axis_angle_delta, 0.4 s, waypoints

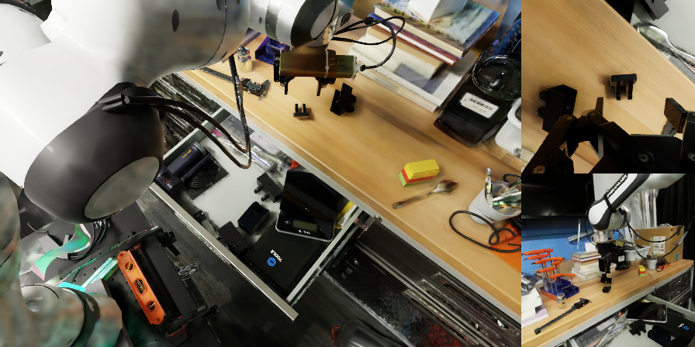R 662 163 441, 0 0 -100, -80 60 0, 72. Camera 287 -242 1052, 25 40 -88, 83 -55 -2

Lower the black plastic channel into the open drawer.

position: 0.1 -0.3 -8.0; rotation: -0.01 0.04 1.00 4.3; gripper: 7.2
